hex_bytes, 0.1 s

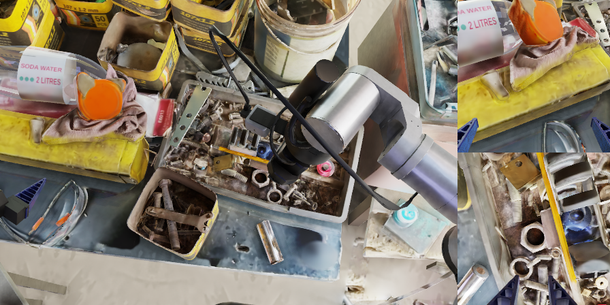R 94 857 282, -29 96 4, 53 13 83, 28. L -365 775 259, 41 58 70, 86 1 -52, 103. Camera 949, 0 94 35, 100 0 0

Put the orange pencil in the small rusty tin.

8248407EA8067EA7B1BDB800800800800800800000
